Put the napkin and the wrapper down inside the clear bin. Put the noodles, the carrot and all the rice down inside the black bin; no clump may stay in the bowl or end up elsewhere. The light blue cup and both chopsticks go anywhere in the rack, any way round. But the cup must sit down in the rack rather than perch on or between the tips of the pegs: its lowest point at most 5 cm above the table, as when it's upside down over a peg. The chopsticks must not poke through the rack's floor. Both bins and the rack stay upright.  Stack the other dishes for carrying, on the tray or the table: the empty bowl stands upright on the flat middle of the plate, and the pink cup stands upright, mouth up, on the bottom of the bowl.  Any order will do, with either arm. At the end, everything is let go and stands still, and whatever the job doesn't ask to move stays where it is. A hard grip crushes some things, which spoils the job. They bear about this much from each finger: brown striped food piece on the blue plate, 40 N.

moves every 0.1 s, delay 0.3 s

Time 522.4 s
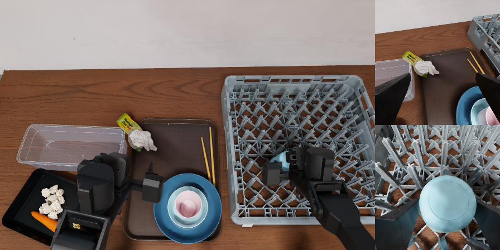C562 R572688319498574567600500503061 L464650308517558580598500479085

hold
hold
hold
hold
R498485498499498499500
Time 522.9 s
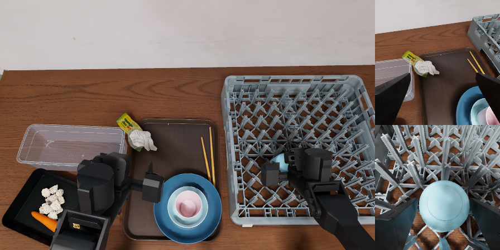C562 R571688319498574567600500504067 L464650308517558580598500479085

R495471495498495498500
R478471503494483492489
R465480511489473486489
R454490520485465482482
R450497524484462480492
R447501525484459480480
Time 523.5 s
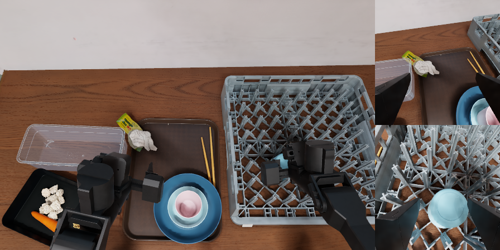C562 R563679320492580559596491525051 L464650308517558580598500479085

R447501525485459480493
R447500526485459481479
R446500526484459482493
R448507526484461484484
R452515524484463485500
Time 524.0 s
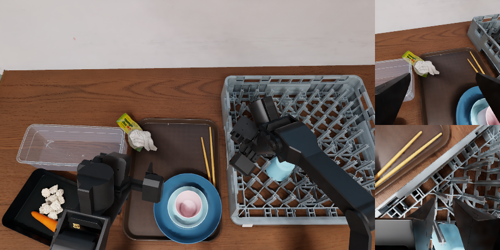C562 R537678332492595529551479583023 L464650308517558580598500479085

R468538515487477490495
R484556507491489494505
R495555504495497497500
R498542502496498498500
R499520501
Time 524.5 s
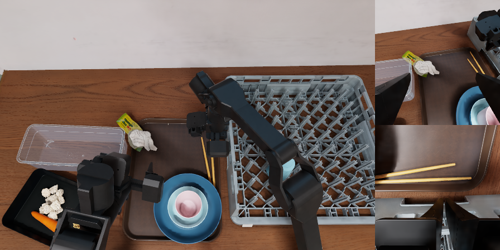C562 R518696341505600503501497600002 L464650308517558580598500479085

R500507500
hold
hold
hold
hold
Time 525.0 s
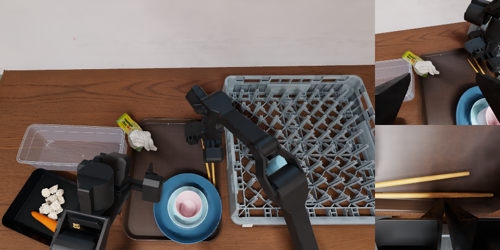C562 R518703341506600500500500600002 L464650308517558580598500479085

R500501500
R501503499
R500504498
R500504498
R501504499
R500503500
R500504500
R500505500
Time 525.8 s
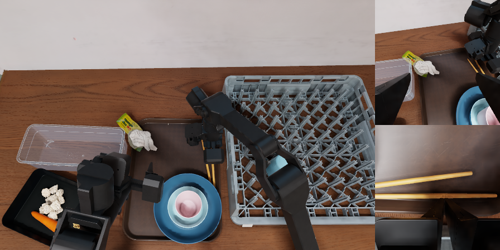C562 R518705340506600500500500600002 L464650308517558580598500479085

R499505500
R500506500
R499505500
R500505500
R500500500
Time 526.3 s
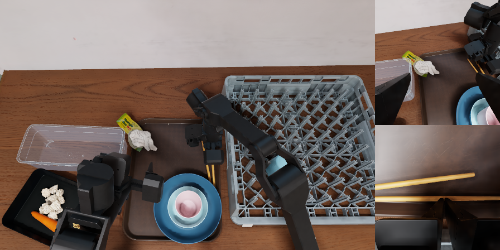C562 R518707340506600500500500600002 L464650308517558580598500479085

hold
hold
hold
hold
R493501500
